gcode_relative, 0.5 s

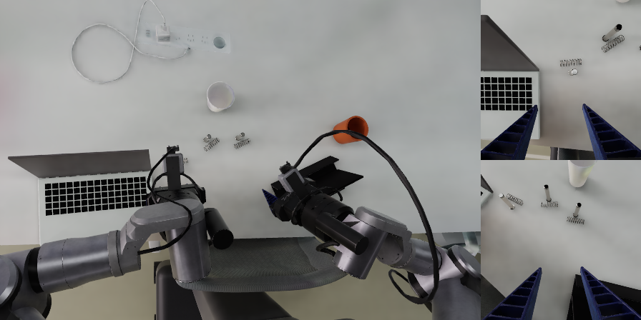R 316 -81 146, 45 33 -83, 61 -79 1, 56. L 316 169 123, 37 3 -93, 9 -100 0, 64. Camera 292 202 912, 11 -25 -96, -3 -97 25

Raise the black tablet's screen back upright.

T1 G91 G1 X-23.3 Y-42.7 Z14.7 A-4.2 B-0.3 C7.4 S57.3
T2 G91 G1 X0.0 Y0.0 Z0.0 A0.0 B0.0 C0.0 S64.6
